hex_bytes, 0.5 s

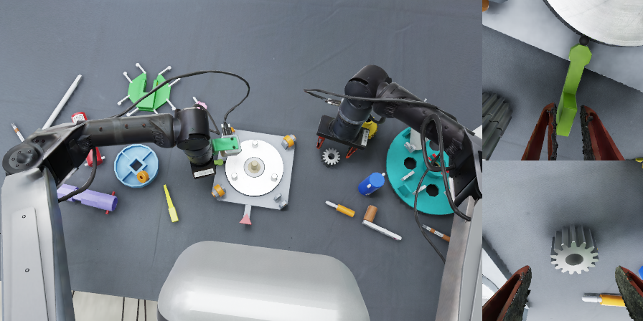R 214 971 289, -8 97 -25, 95 0 -32, 60. L -93 990 268, 0 100 2, 23 2 -97, 16. Camera 1027, 0 96 26, 100 0 0

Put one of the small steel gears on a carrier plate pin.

82282288C8008008003D1800800800800800800CD8
